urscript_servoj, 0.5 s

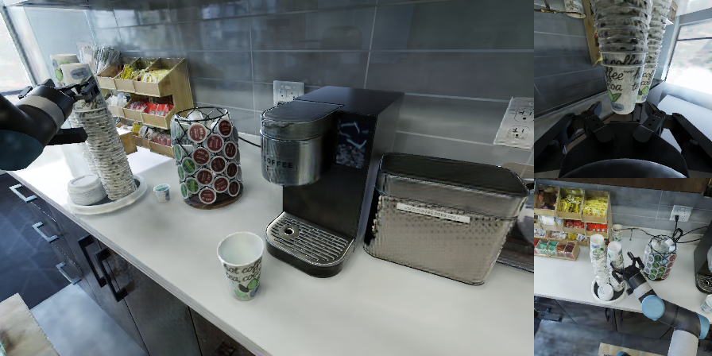R joints -194 -117 122 -32 33 22, 436 242 372, 68 69 24, -71 70 -1, 85. Camera 169 -544 457, 71 52 -48, 58 -81 -3
servoj([-3.3868, -2.0421, 2.1360, -0.5520, 0.5841, 0.3835])
rq_move(0)

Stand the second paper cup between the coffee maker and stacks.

servoj([-3.2961, -1.9523, 2.0718, -0.5204, 0.6664, 0.3186])
